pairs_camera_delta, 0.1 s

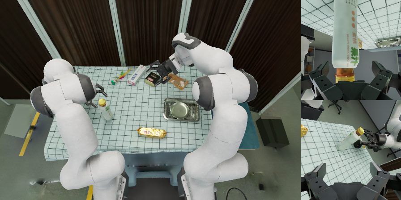R 6 -132 1104, -81 54 21, -58 -74 -33, 85. L -299 9 1114, 76 64 11, 54 -72 44, 85. Camera 1123, -1 -52 -85

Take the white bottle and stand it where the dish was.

L: position x=-24 y=-17 z=-8 rotation rx=-1.1 ry=+0.4 rz=+0.1 grip=-1
